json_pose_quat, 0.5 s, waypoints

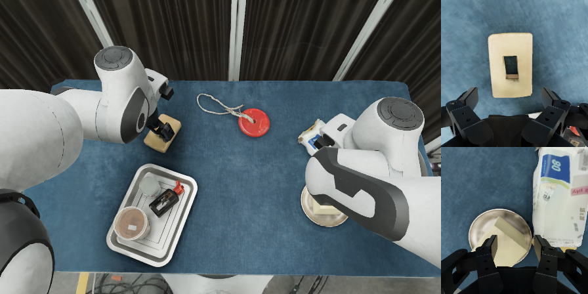R 438 -291 106, -2 -3 -100, 66 -75 1, 50. L 556 200 76, 0 0 -100, -46 -89 0, 85. Camera 208 -16 859, 37 3 -93, 4 -100 -1
{"right": {"position": [0.438, -0.291, 0.106], "rotation": [0.010, 0.935, 0.355, -0.014], "gripper": 0.050}, "left": {"position": [0.556, 0.200, 0.076], "rotation": [0.001, 0.972, -0.235, -0.002], "gripper": 0.085}}

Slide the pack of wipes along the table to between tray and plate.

{"right": {"position": [0.434, -0.392, 0.107], "rotation": [-0.001, 0.926, 0.378, -0.001]}, "left": {"position": [0.554, 0.200, 0.079], "rotation": [0.001, 0.972, -0.235, -0.003]}}
